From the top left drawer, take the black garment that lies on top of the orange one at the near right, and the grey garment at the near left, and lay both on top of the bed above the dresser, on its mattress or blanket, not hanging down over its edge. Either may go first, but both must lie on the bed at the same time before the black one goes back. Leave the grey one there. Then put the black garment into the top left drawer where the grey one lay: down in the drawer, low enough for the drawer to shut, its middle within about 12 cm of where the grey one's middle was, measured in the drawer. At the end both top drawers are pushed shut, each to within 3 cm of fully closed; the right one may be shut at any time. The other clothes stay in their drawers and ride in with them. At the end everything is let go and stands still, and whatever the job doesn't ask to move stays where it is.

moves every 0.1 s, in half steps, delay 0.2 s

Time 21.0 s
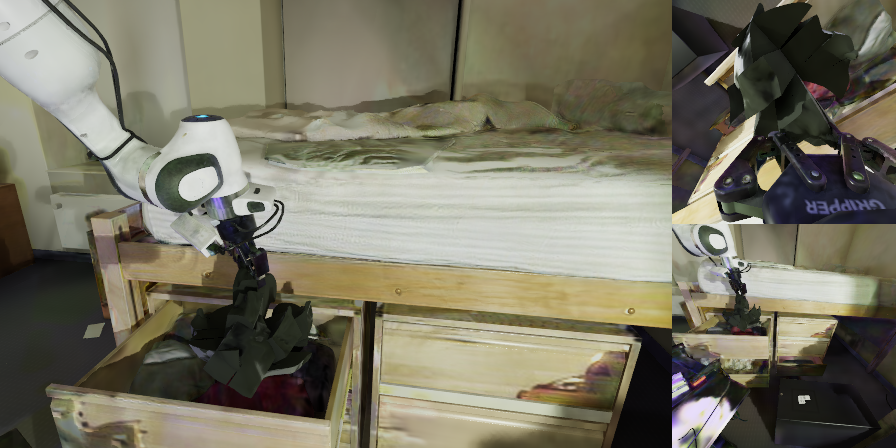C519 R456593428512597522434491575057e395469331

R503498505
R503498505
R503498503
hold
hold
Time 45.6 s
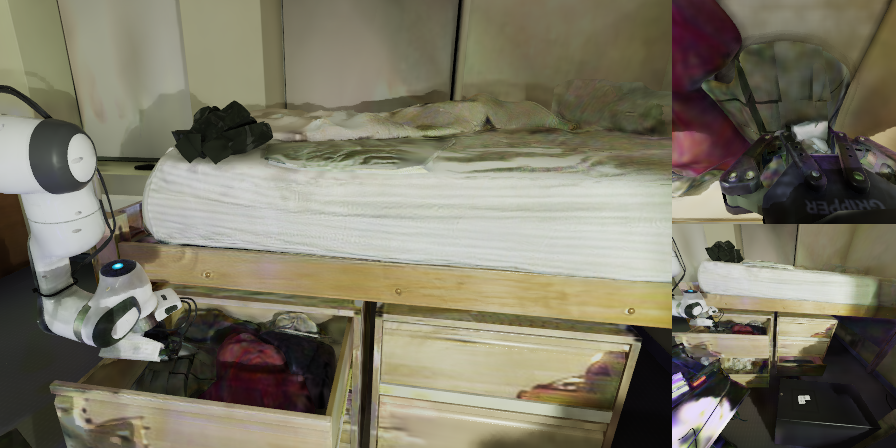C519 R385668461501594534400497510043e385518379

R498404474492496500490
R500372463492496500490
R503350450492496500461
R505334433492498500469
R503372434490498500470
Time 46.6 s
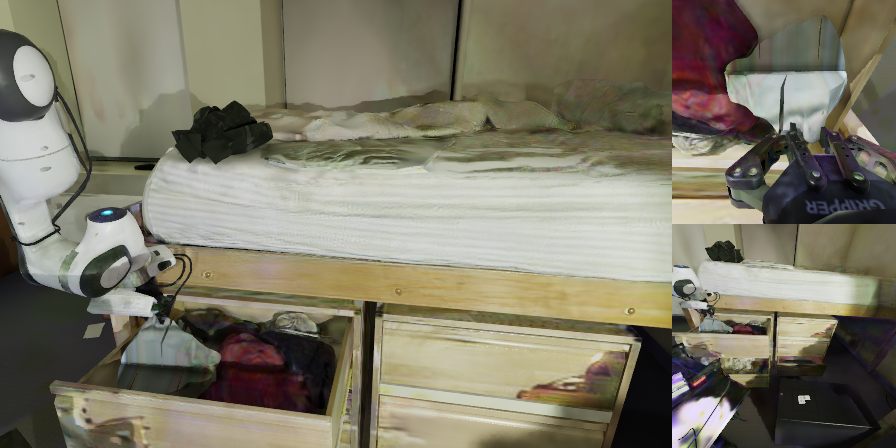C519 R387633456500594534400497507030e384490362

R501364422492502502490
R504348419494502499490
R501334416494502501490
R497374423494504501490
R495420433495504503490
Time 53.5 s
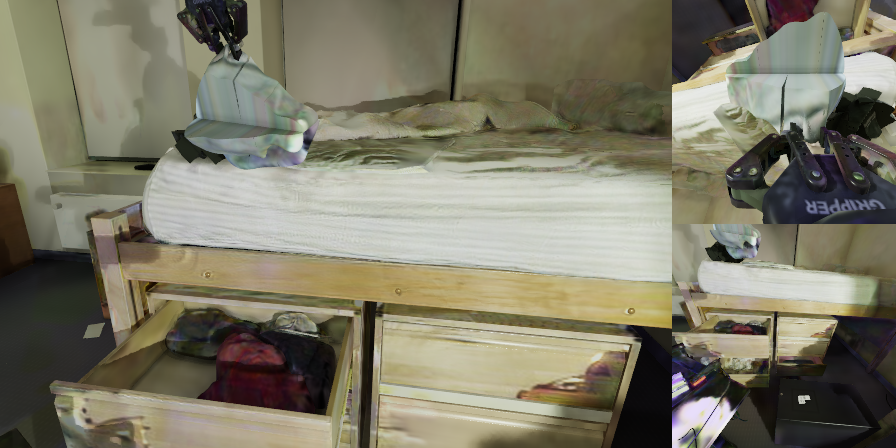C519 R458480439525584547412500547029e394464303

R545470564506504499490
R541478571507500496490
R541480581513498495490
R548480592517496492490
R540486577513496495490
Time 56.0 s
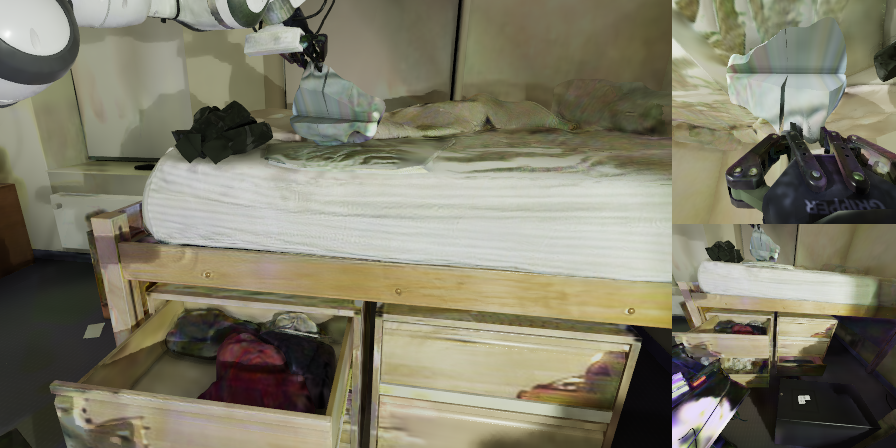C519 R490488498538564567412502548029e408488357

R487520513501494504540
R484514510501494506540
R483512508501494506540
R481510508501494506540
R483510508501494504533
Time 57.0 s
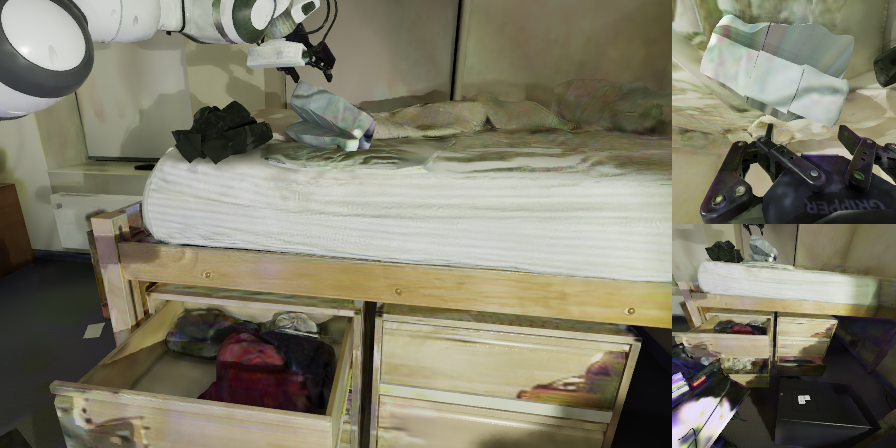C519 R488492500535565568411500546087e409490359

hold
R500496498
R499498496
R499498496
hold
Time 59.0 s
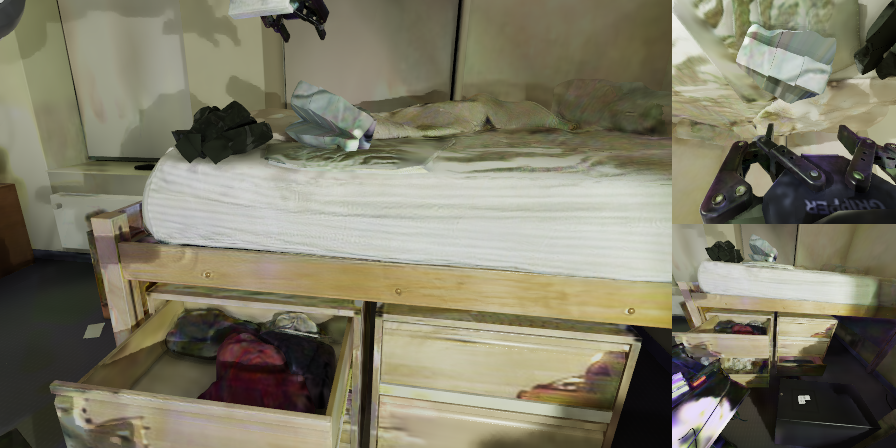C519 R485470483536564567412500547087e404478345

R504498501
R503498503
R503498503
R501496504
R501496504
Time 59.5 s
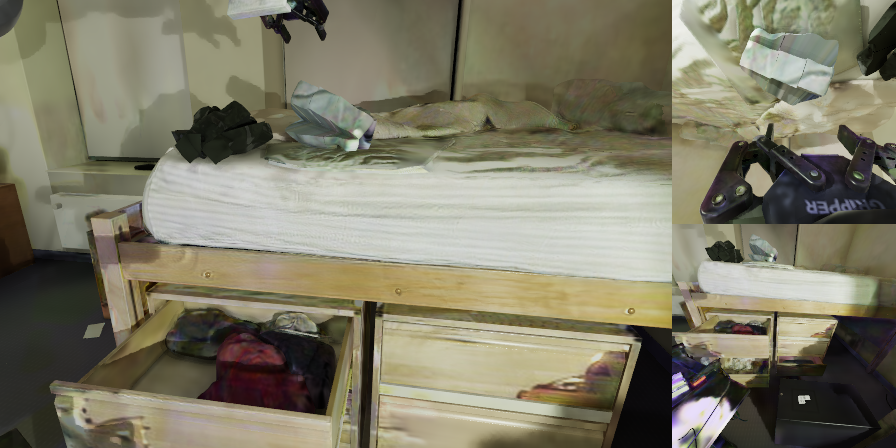C519 R485470483537565567412500548087e404478345

R501496504
R501496504
R501496504
R500496502
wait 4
R460506503497494503500
R417510505493488504500
R376516506489482505500
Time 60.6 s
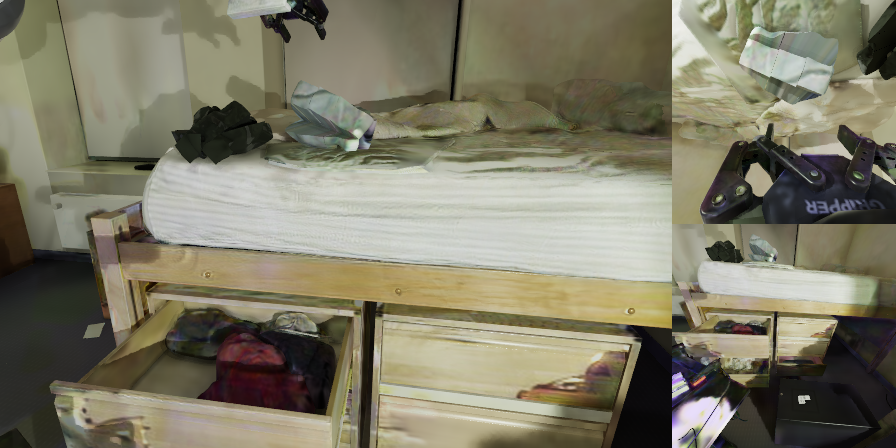C519 R484470483537564567412501548087e403477345

R349520502485478507500
R338524492484478510500
R340526483482478510500
R343528476482478510500
R343530476482478510500
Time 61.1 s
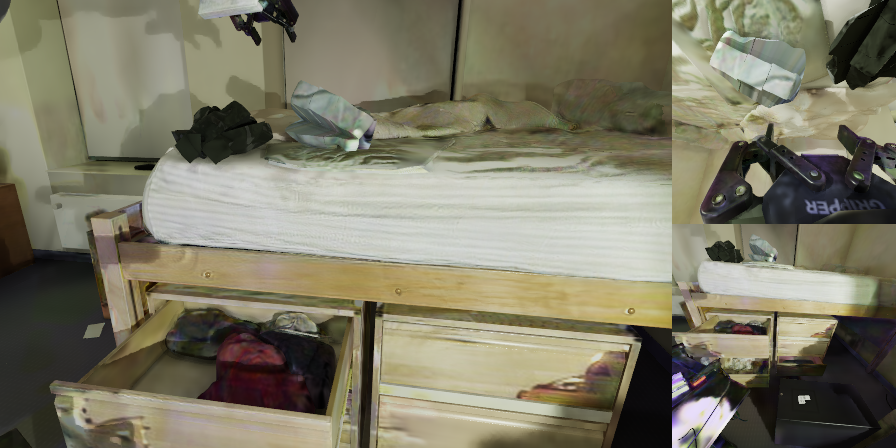C519 R462471488529568567408502538087e398476344

R345532476482478510500
R345532478482478510500
R345532478483478508500
R348530479483478508500
R390524476487484505500
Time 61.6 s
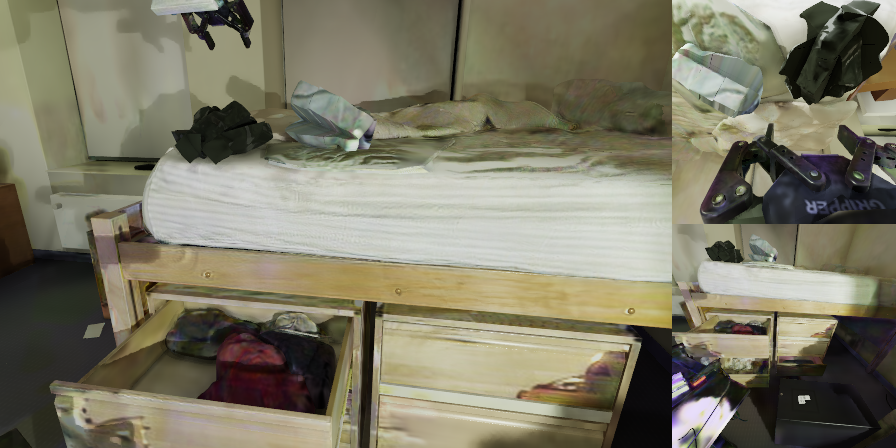C519 R435475489518575564403501526087e393473341

R435518474489490505500
R473514471493494504500
R489512472495496503500
R491510471495496503500
R492510473495496503500
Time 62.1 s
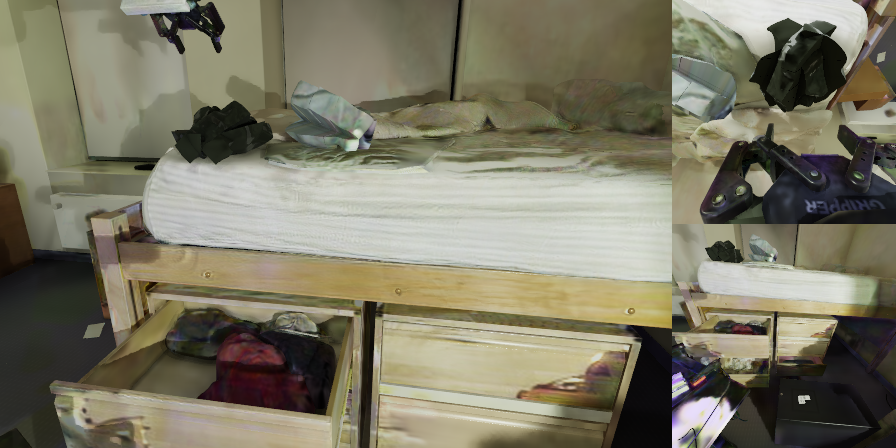C519 R423476490513577562402501520087e391472340

R490510476495496503500
R490506484
R492506492
R496504499
hold
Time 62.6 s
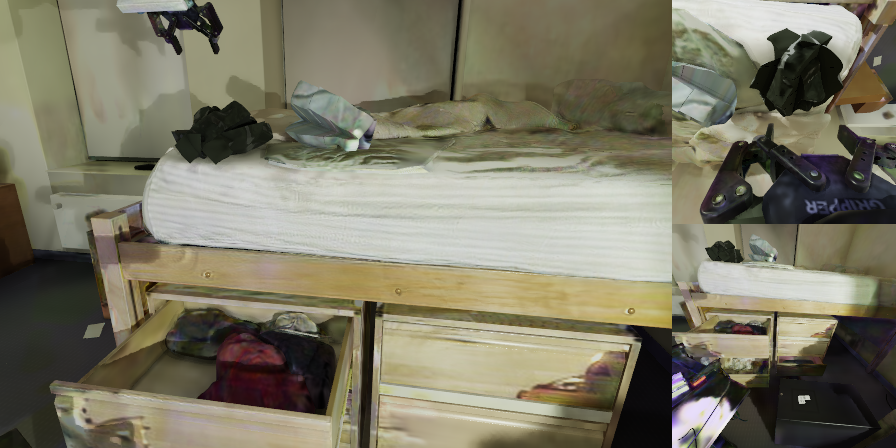C519 R421477486511579560402499520087e391471337

R503500503
R503498505
R503498505
R501498506
R499498506
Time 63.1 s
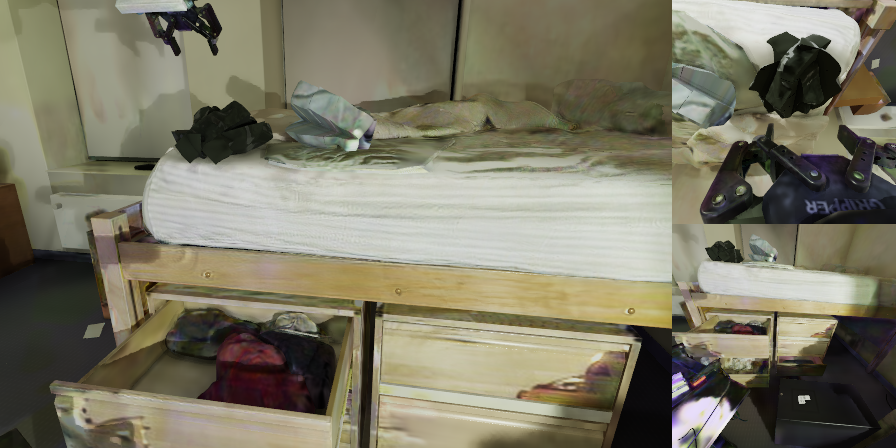C519 R422478486511579560402500519087e391471337

R499498506
R499498506
R499498506
R499498506
R499498506
R499498506
R499498506
R499498506
R501498504
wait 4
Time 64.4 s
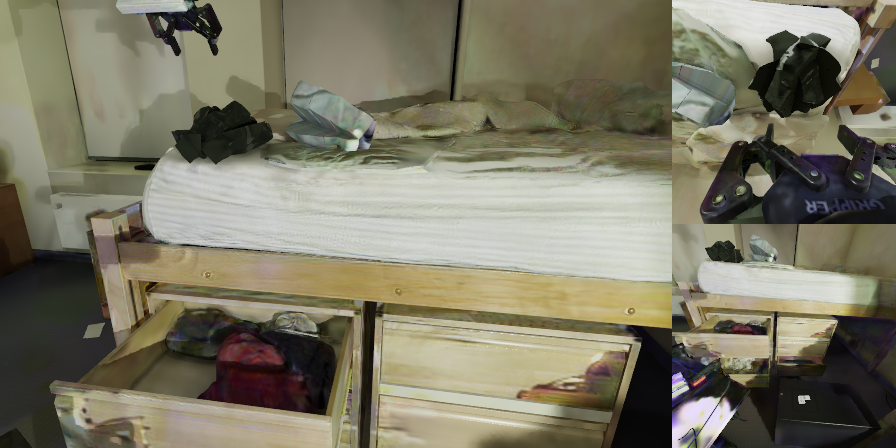C519 R421478486511579560402500518087e391472338

hold
R502522518
R505546538498500498500
R507566556
R505558550
R506560554498500500500
R506562552
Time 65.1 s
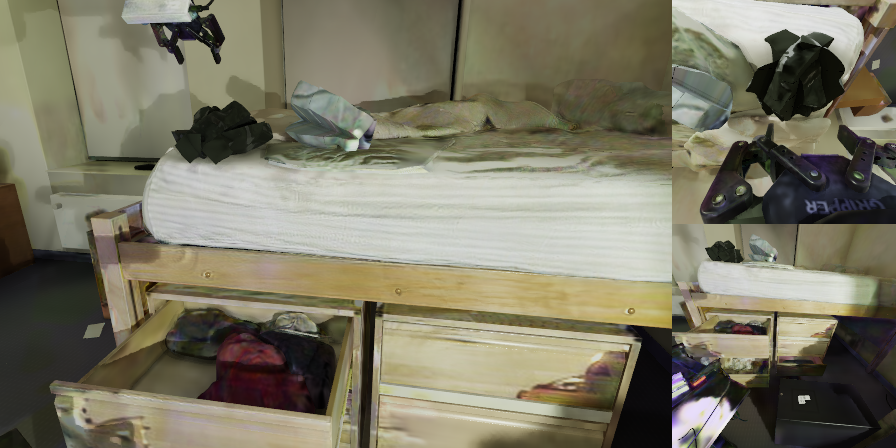C519 R422485491511580559402500519087e391473341

R506566554498498500500
R505548542
R503554538
R502558536
R502564534
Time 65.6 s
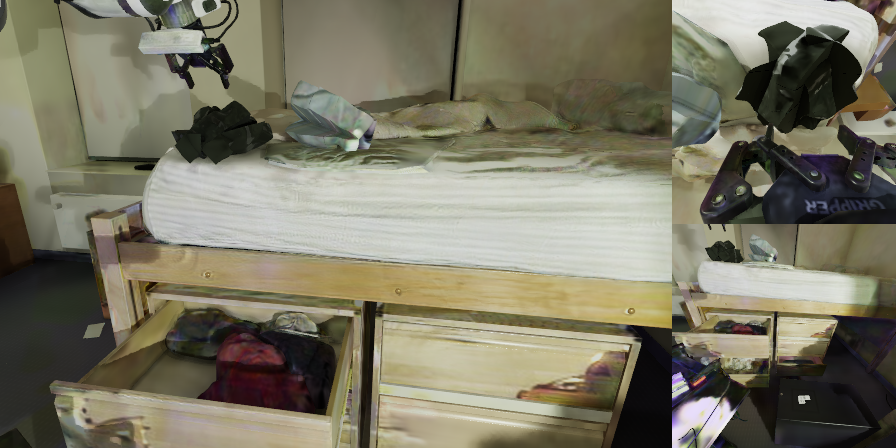C519 R423499500511582557402500519087e392478349

R501576531
R499588525
R497588513
R494584501
R492578494
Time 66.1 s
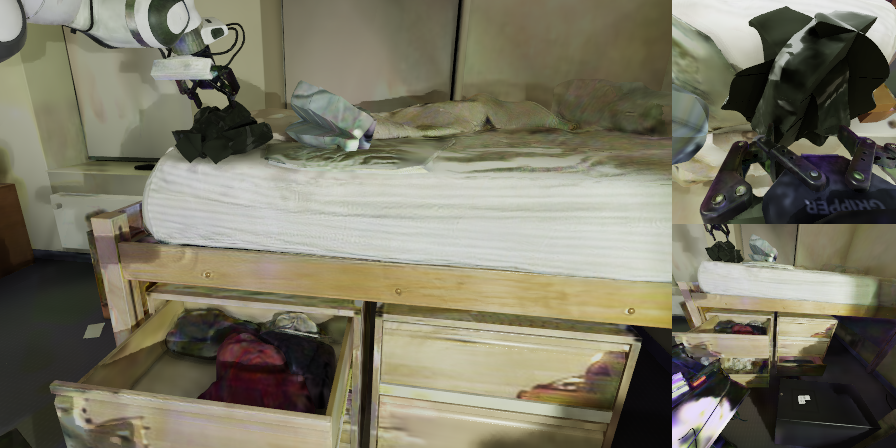C519 R425511506511581557402500519087e392481353

R491576486
R488564482
R487562478494498501500
R484558477492498502460
R484558477492498502460
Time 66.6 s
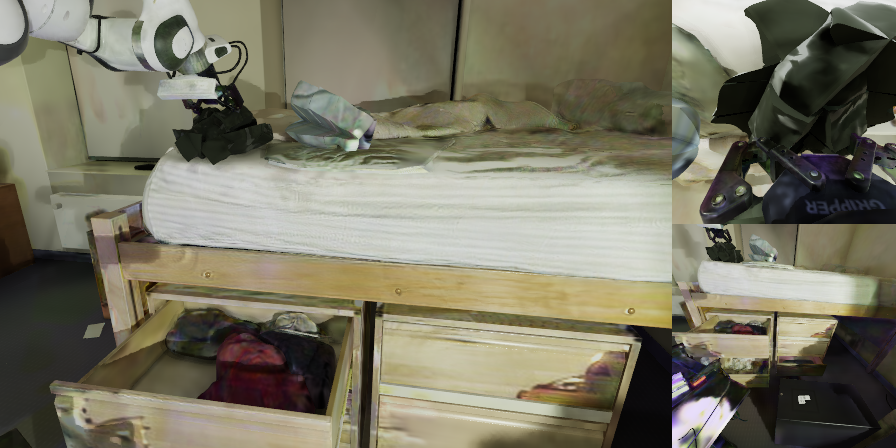C519 R426516508512579560402500519086e392481353

R484560477490498502460
R486572476488498503460
R485574479488498503460
R485582481488498503460
R487588480486498503460
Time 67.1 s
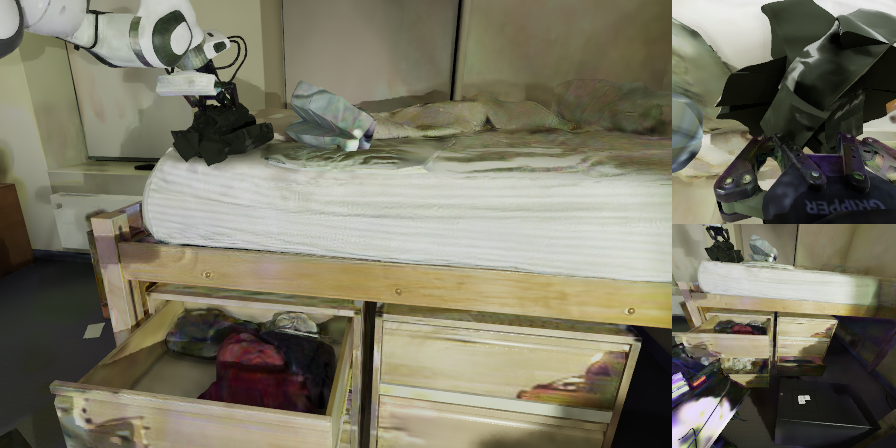C519 R425512508512577562402500519043e392480352

R491596479486498501461
R494598481484498502470
R493596479484498502480
R493596479484498502488
R493598479484498502495
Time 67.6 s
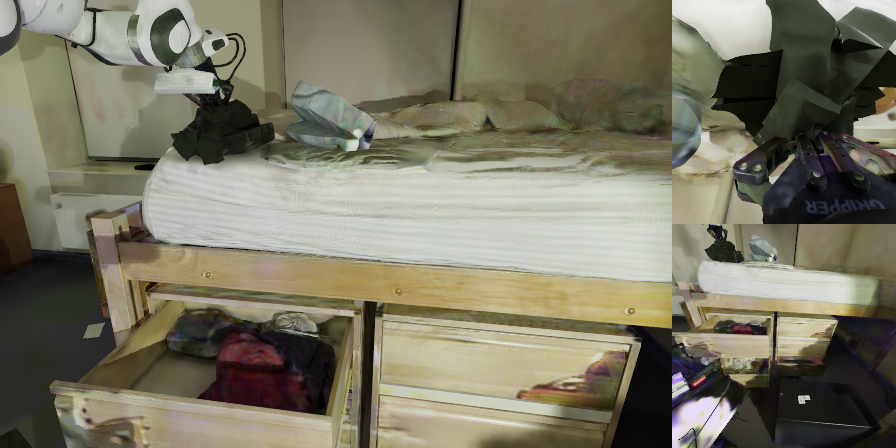C519 R425511508511577563402499519004e391480351

R493598479484498502495
R494598481484498502495
R494596481484498502495
R494596481484498502495
R494596481484498502495
R494596481484500502495
R492568475484500502495
R493540471484500502495
R492512467484500502495
R492484463484500502495
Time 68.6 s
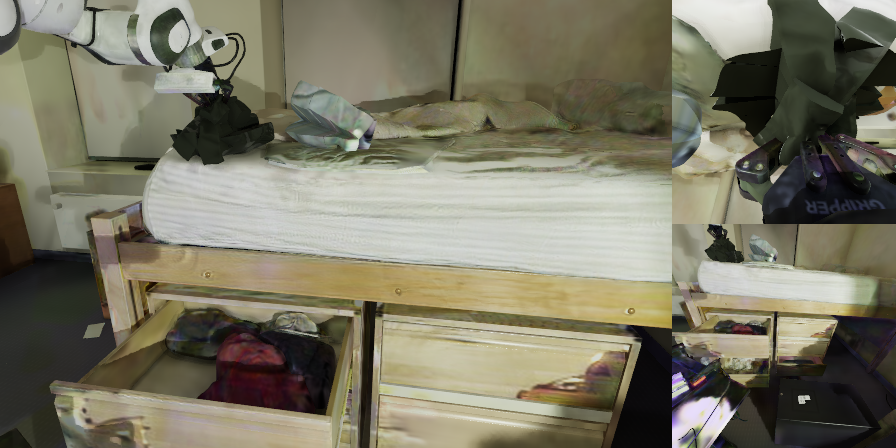C519 R424511507511577563402499518004e392480351

R489456459486500501495
R484430456490498500495
R476404450496498499495
R472386441500498498495
R466376434502498498495
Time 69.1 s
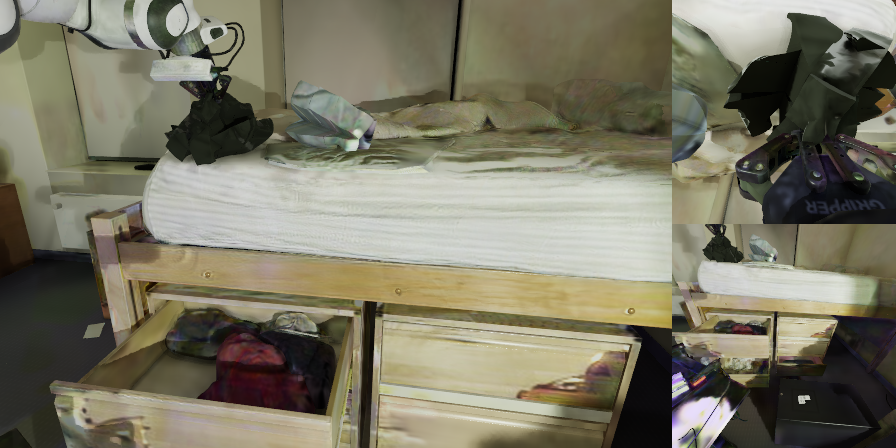C519 R423502503509579560402499517004e392478349

R461372427503498495495
R468408440
R480448455
R491482469495504497495
R498502480495504497495
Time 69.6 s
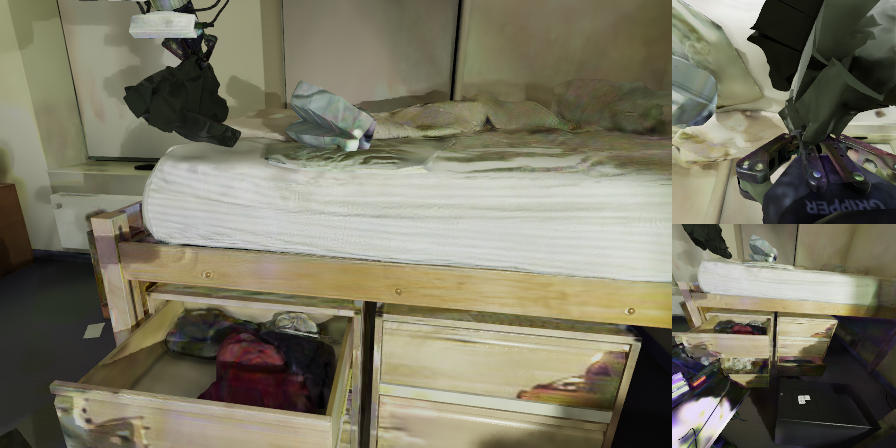C519 R418483496508577564401498514004e391475344

R498506482495504497495
R498506484495504497495
R496504484495504497495
R495500485
R493498487
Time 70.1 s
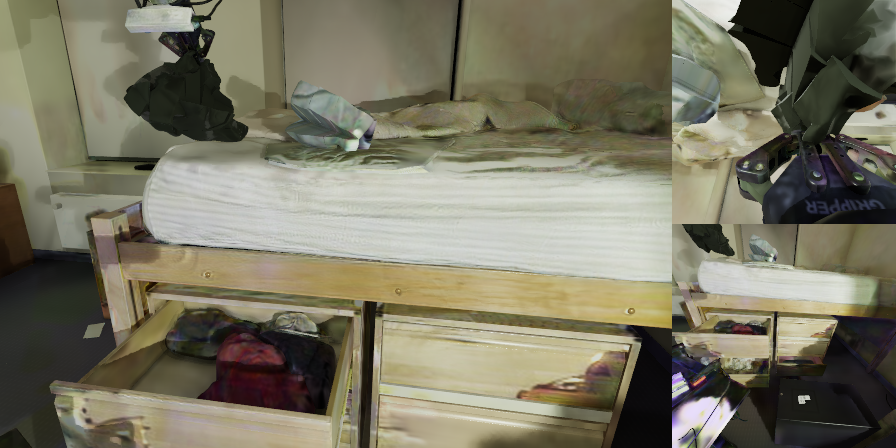C519 R419484495510578562401500515004e391474343

R495496489
R500498492
R503500495
hold
hold
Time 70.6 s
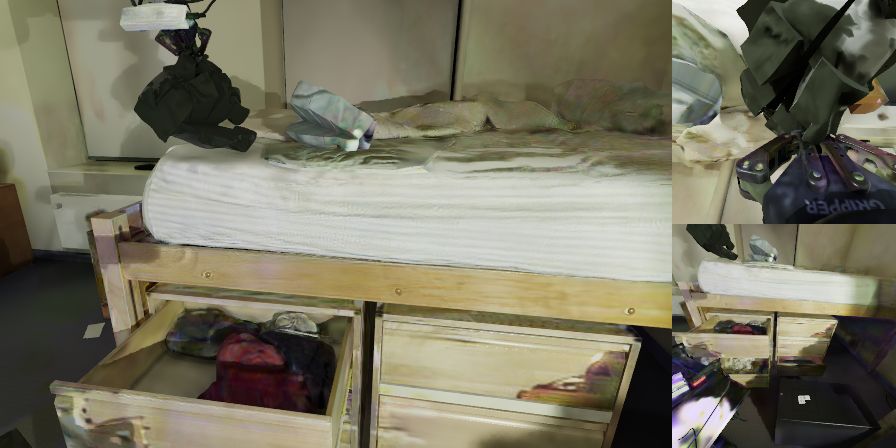C519 R418483493510578562401500516004e390473341

R503500503
R503500503
R503498503
R503498503
R501498504
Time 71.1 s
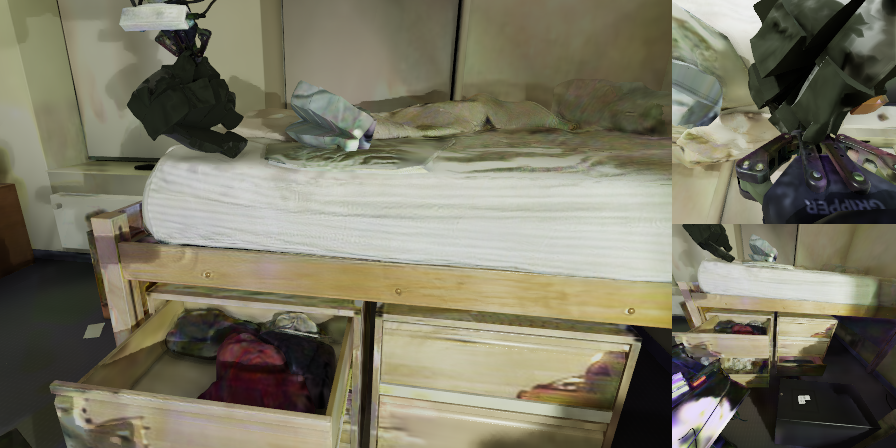C519 R418484493510578561401500516004e390473341

R501498504
R501498504
R501498504
R501498504
R501498504
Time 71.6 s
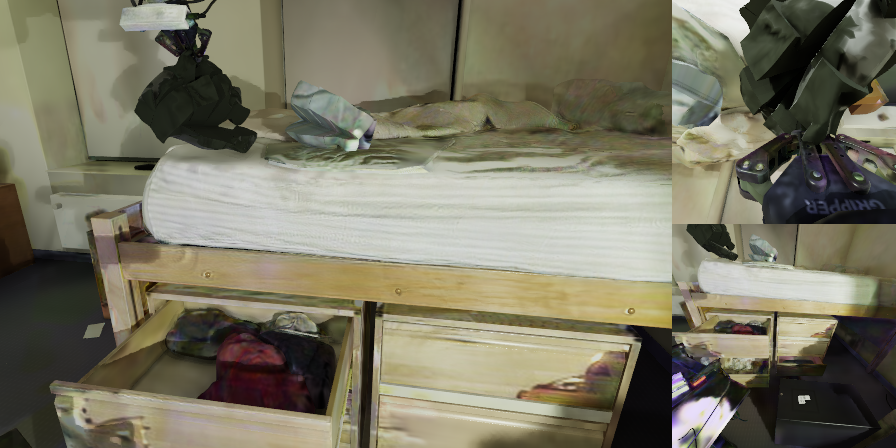C519 R418484493510578561401500516004e390473341

R501498504
R501498504
R501498504
R501498504
R501498504
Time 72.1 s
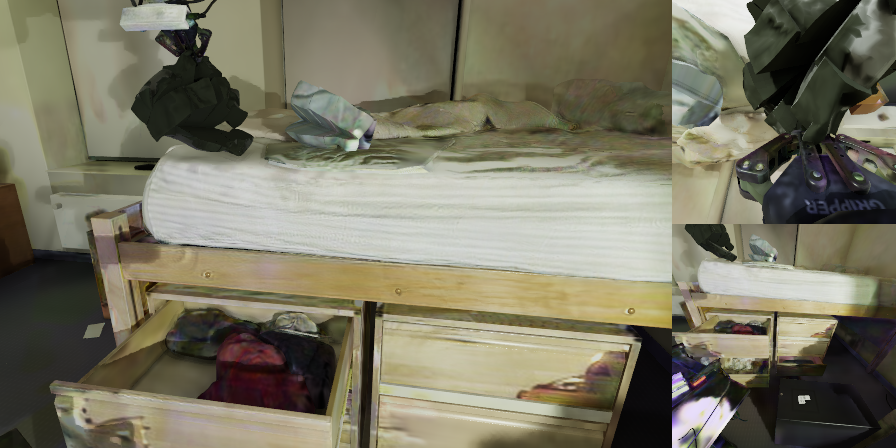C519 R418484493510578561401500516004e390473341

R501498504
R499498504
R499498504
R499498504
R499500504
R499500504
R501502504
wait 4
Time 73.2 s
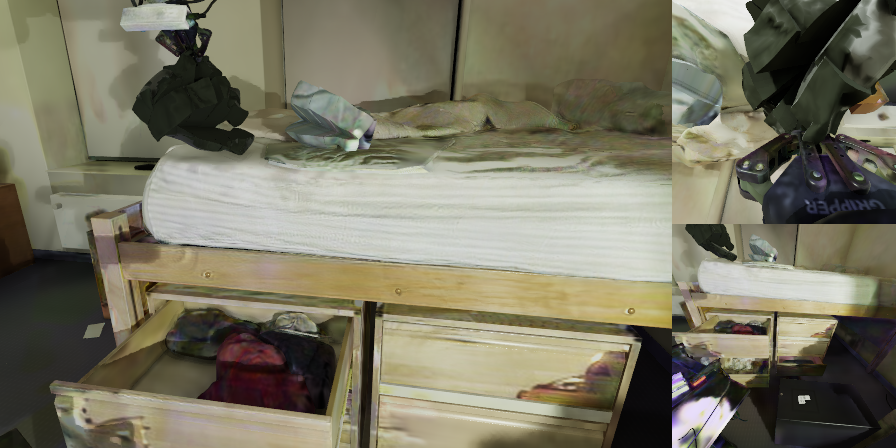C519 R418484494510578562401500516004e390473341

hold
hold
hold
hold
hold
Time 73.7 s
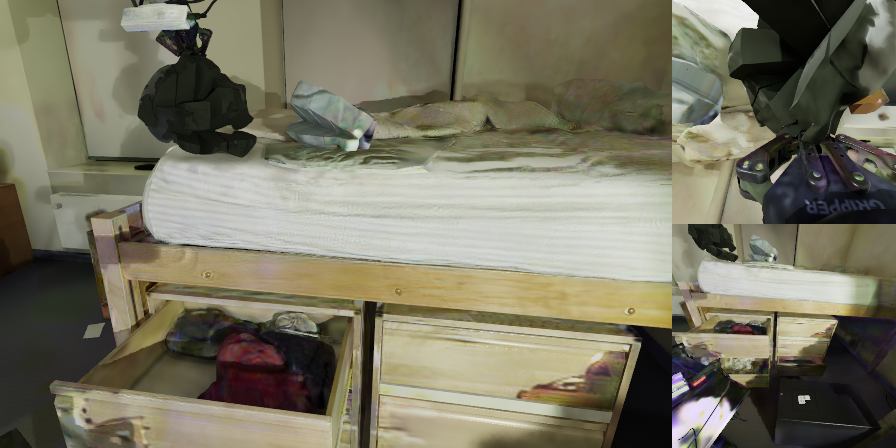C519 R418483494511578562401501516004e390473342

hold
hold
hold
hold
hold
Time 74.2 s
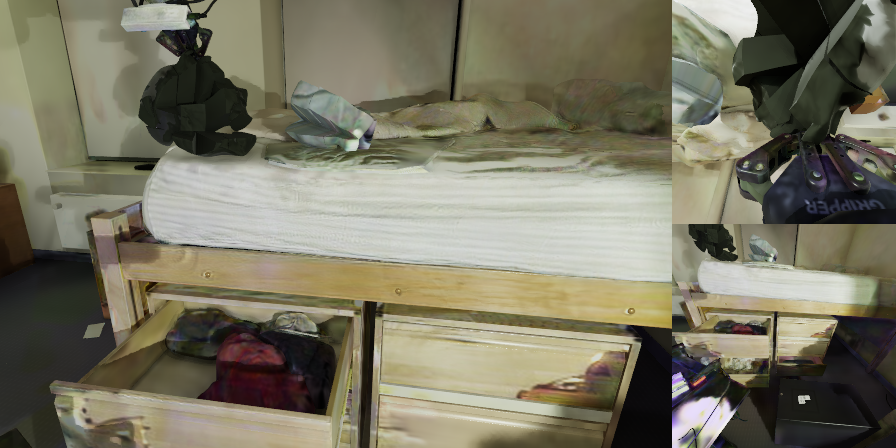C519 R418483494511578562401501516004e390473342

hold
hold
hold
hold
hold
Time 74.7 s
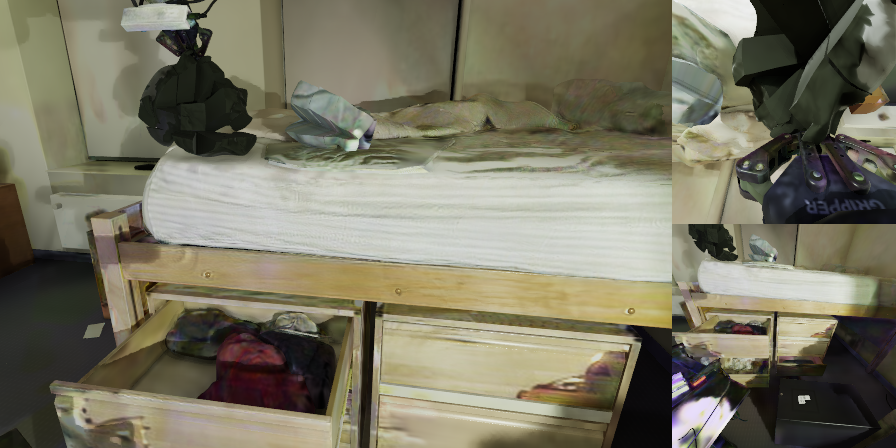C519 R418483494511578562401501516004e390473342

hold
hold
hold
hold
hold
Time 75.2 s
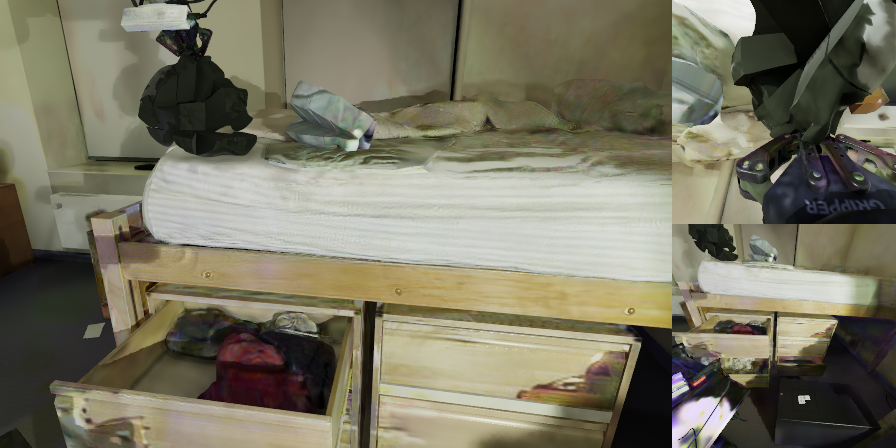C519 R418483494511578562401501516004e390473342

hold
hold
hold
hold
hold
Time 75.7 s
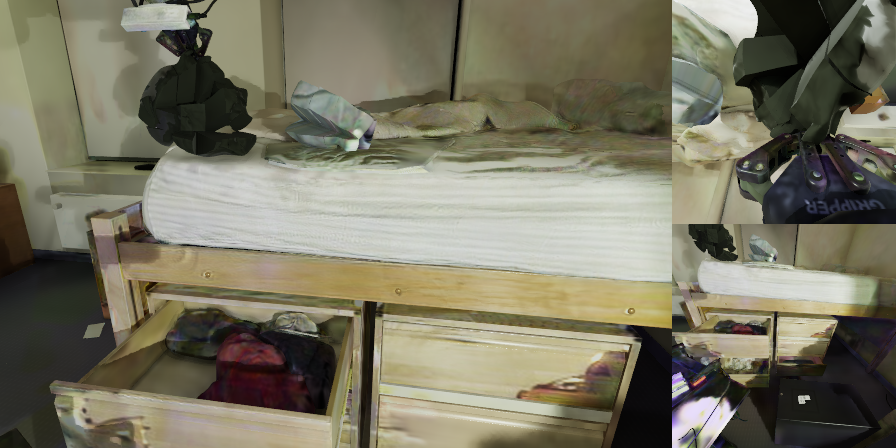C519 R418483494511578562401501516004e390473342

hold
hold
hold
hold
hold
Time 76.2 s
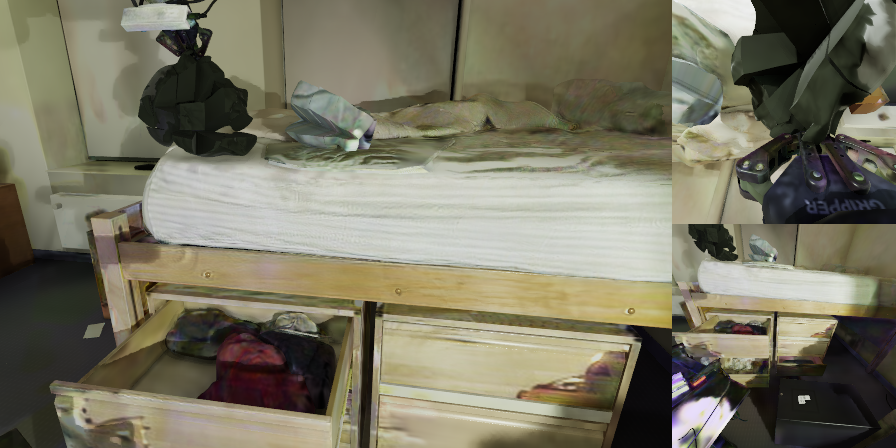C519 R418484494510578562401500516004e390472339

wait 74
R490500474
R482500447
R474498420500498500495
R472496404
R466496378502498498495
R460500361
R455512348503500495495
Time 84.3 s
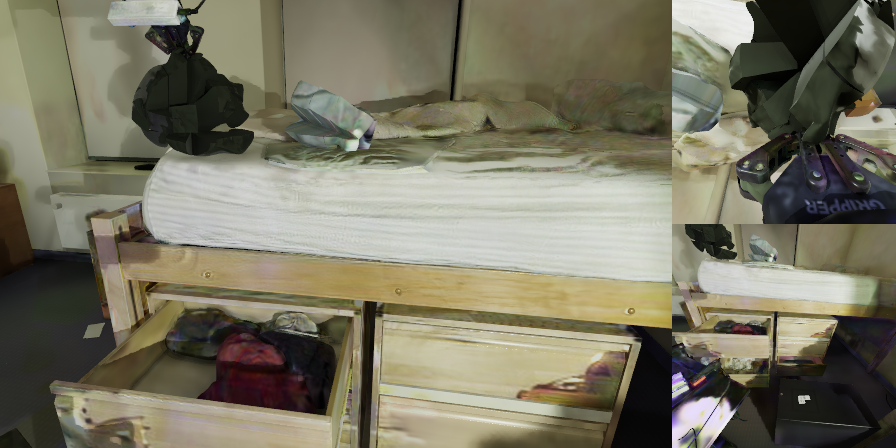C519 R414483482507579560401499514004e390468328

R452524343503500497495
R453556355500502500495
R456586369497504503495
R464616397495506503495
R470634421495508503495
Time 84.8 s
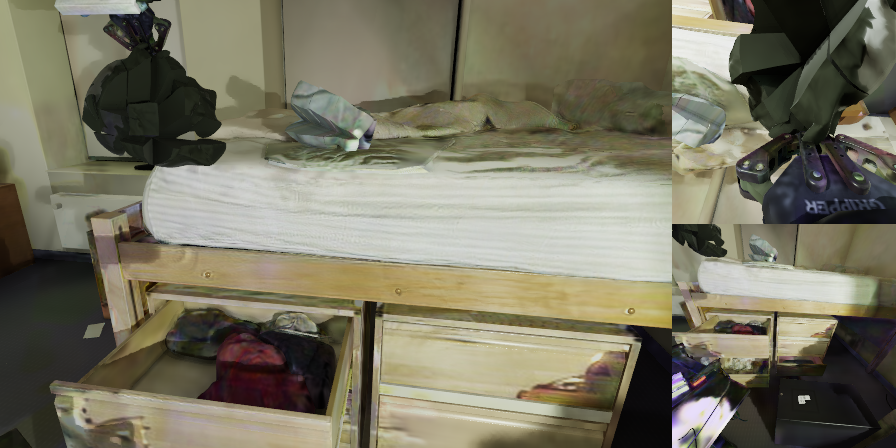C519 R404490454504582557400498510004e390464302

R477642442493508504495
R482644455493510504495
R489642470496510501495
R493640479498510500495
R500640492500510500495
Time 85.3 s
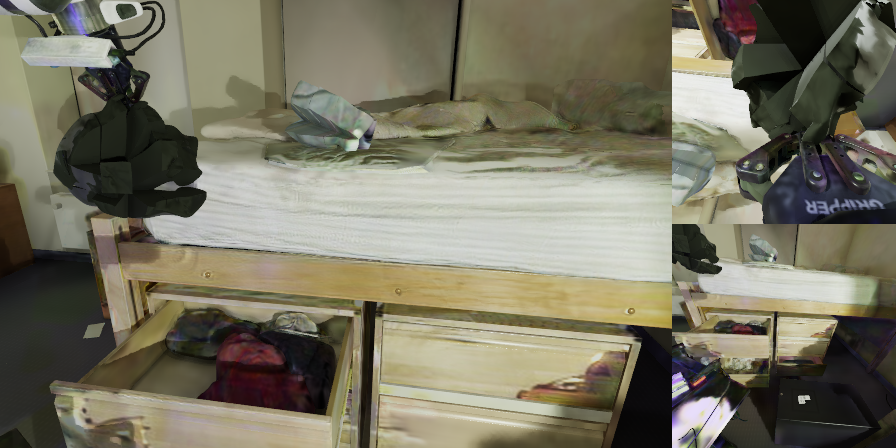C519 R398515442502587549401496511004e390464291

R506640501502510500495
R510640510502510500495
R515642519502510500495
R514644526502510500495
R515646529502510500495
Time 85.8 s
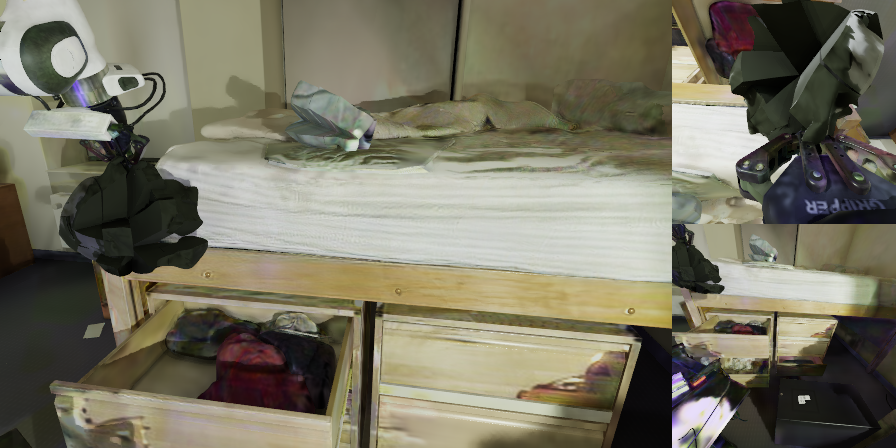C519 R396547438502589545401495513004e389464295

R513646532500510500495
R511646532500510500495
R512646534500508502495
R510648537500508502495
R510650537500508502495
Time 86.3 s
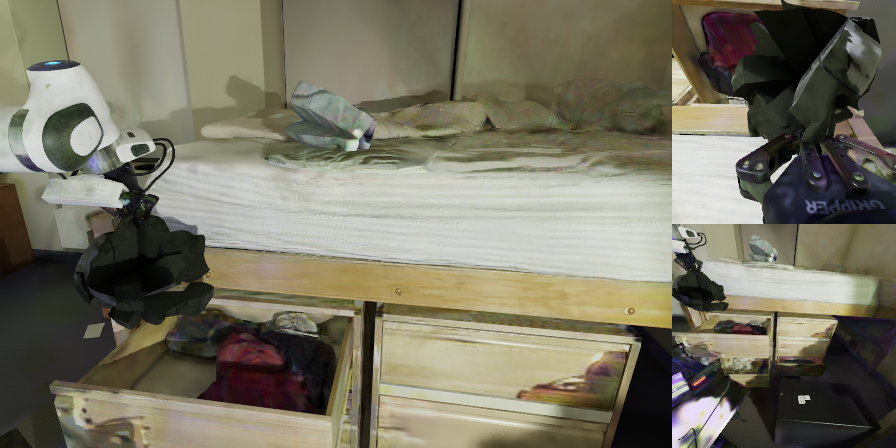C519 R397573438503591542401496515004e389464308

R509652539500506500495
R506652546
R506652552500504500495
R508646564
R515640577500502500495
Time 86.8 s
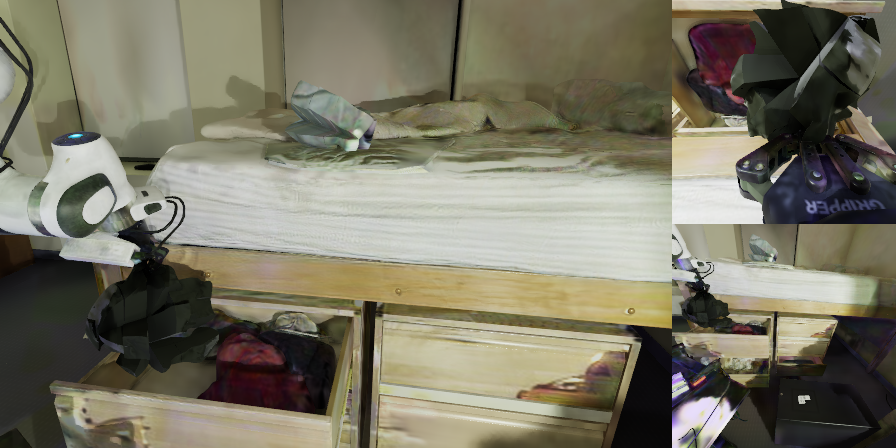C519 R397601438503592539402495518004e388469330

R518636588
R520634596502502500495
R518636598
R516638599502504500495
R514628587
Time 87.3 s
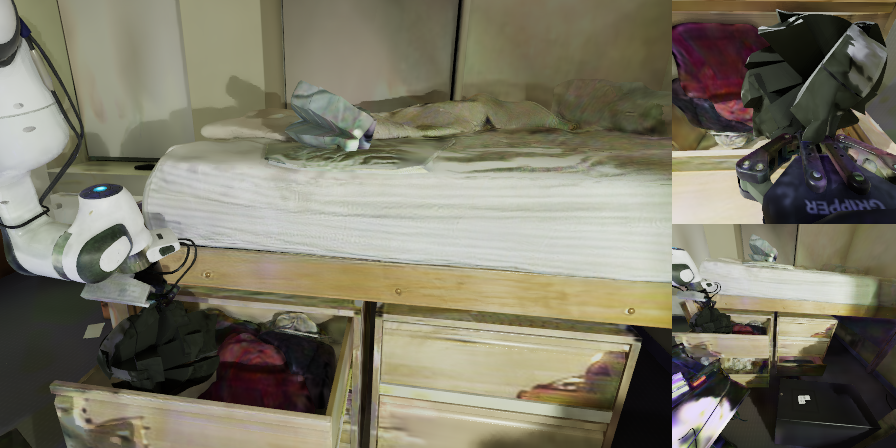C519 R399627446503594535402496519004e391483355

R513618577506502499495
R513606565508502498495
R512602555508502498495
R511600549506502499495
R510600545506500499495
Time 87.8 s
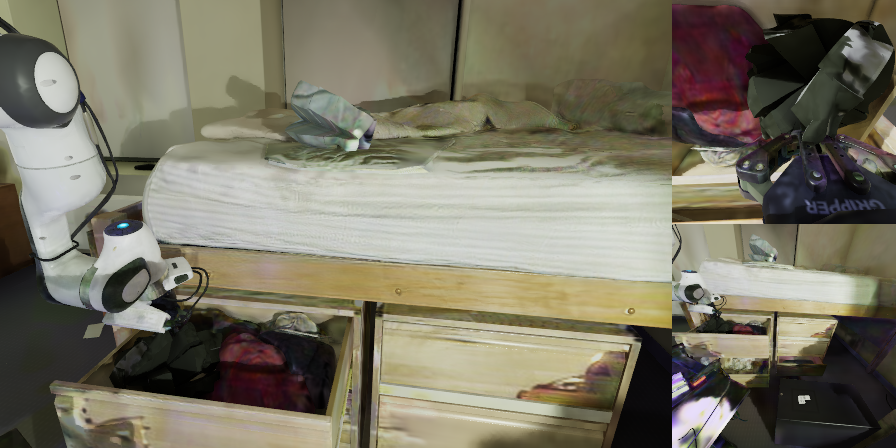C519 R399646454503594535402496520004e392499369

R511594541
R510586537506500499495
R509576533506500499495
R509568529506500499495
R509552523
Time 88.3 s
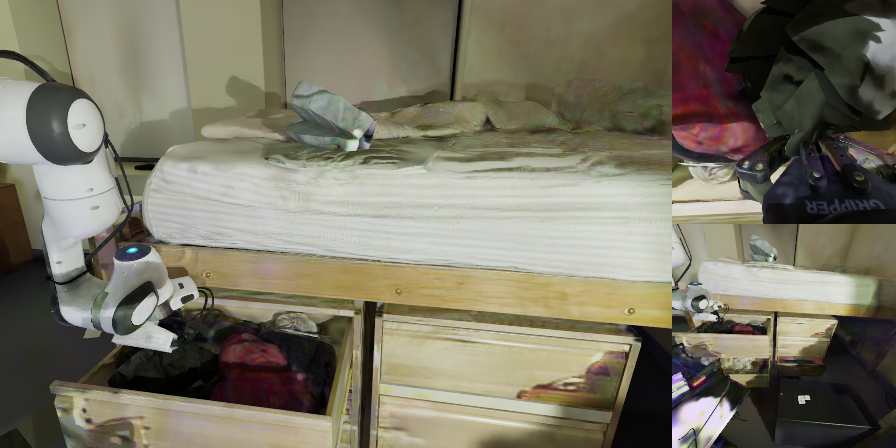C519 R400659457503594535402495521004e394509375

R508538519
R506526519506498499540
R504520518506498499540
R503518514504498499540
R504518507502498500540
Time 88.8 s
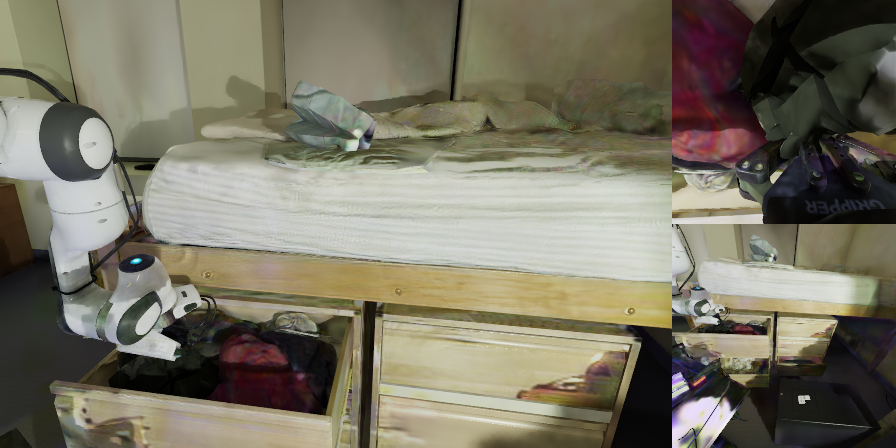C519 R400662459503593536402495521014e394514378

R506514501500500500536
R506506499500500500528
R504496501500500500519
R500490502500500500511
R498488500
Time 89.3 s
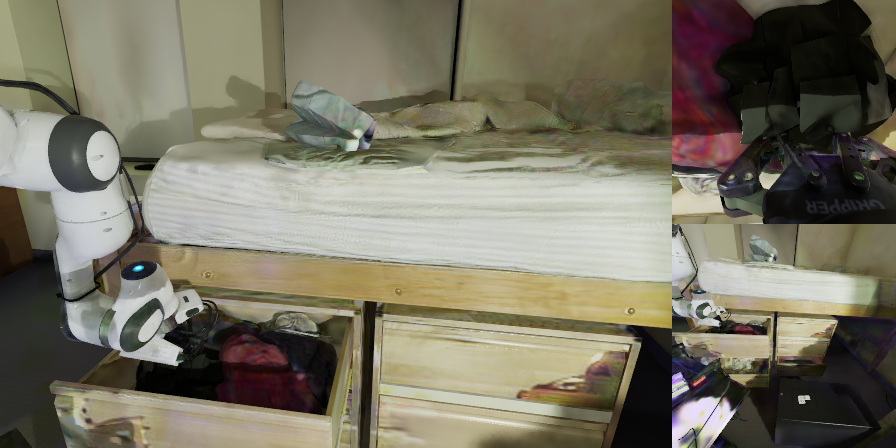C519 R401666459503593537402495520058e395518379

R496488499
R496490499
R495490497
R495490497
R497494495
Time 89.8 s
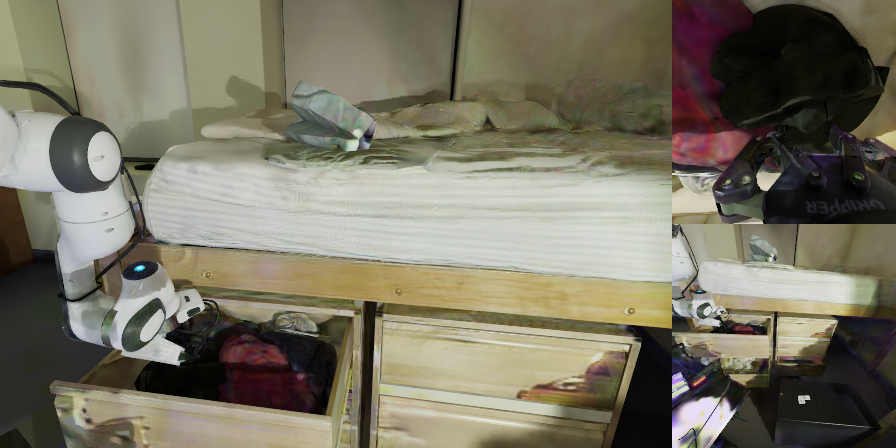C519 R401665460503593538402495520059e395518379

R496496493
R498500490
R496470480496498499500
R493440471
R494410464494496499500
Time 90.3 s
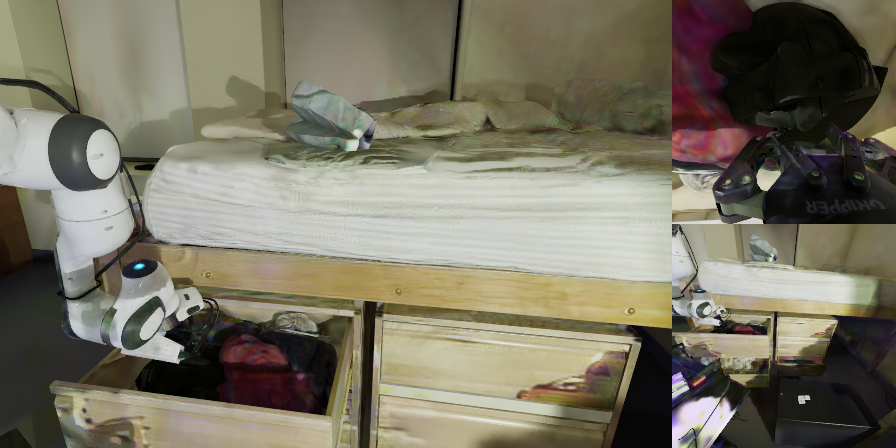C519 R401663460503593538402495520059e395513377

R494394456491494498500
R498384447491494498500
R502382438491494498500
R512382426489494496500
R518380416488494494500
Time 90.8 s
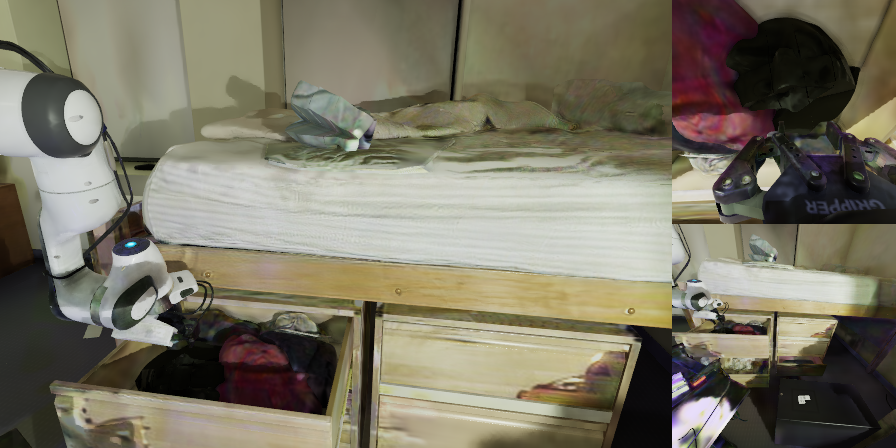C519 R399646454502593536402495518059e394499368

R523378411488492494500
R522376409490492494500
R520376409491492496500
R520374409491492496500
R516408435493494497500
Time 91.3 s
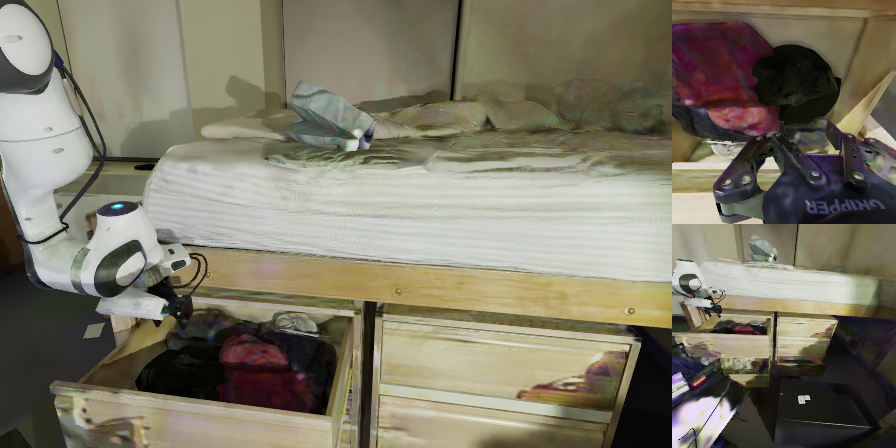C519 R403625440503595531401498516059e392481352

R511440459497494497500
R506472480
R503492495
R503500503
R506500509
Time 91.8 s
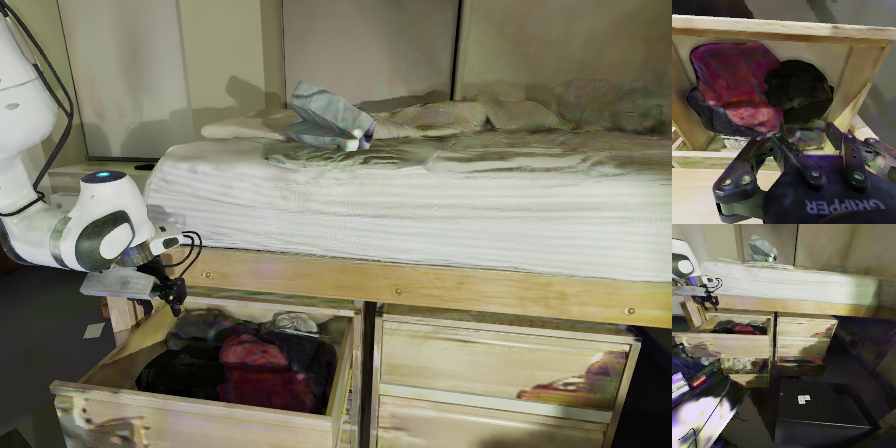C519 R404616432503596529401499515059e391472340

R507498511
R505498511
R503498512
R500500510
R500502508
